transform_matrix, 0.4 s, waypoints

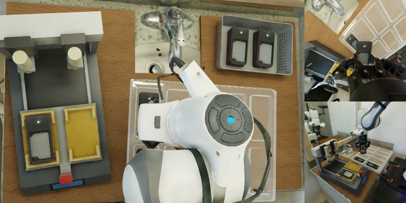R 437 46 145, -4 1 -100, -71 -71 2, 55. Camera 435 236 868, 8 -23 -97, 6 -97 23
matrix: 0.706 -0.708 -0.039 0.437 -0.708 -0.706 0.008 0.046 -0.033 0.023 -0.999 0.145; gripper: 0.055

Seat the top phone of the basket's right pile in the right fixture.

matrix: 0.976 -0.220 -0.002 0.425 -0.220 -0.976 0.002 0.151 -0.003 -0.002 -1.000 0.153; gripper: 0.015
